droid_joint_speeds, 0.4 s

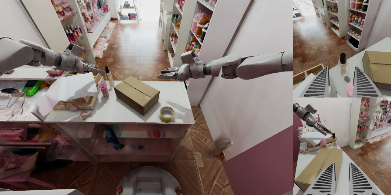R joints 58 -56 -145 -97 85 16 21, 634 -59 200, 44 78 -45, 87 -49 0, 42. L joints 14 68 30 -90 -52 45 -31, 700 338 180, 63 -39 -67, -53 -85 -1, 75. Base. Head 0 48. Camera 61 27 624, 67 0 -74, 1 -100 0

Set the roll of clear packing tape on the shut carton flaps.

[0.00, 0.00, 0.00, 0.00, 0.00, 0.00, 0.00, 0.65, 0.00, 0.00, 0.00, 0.00, -0.01, 0.00, 0.00, 0.37, 0.000, 0.000, 0.000, 0.00, 0.00]
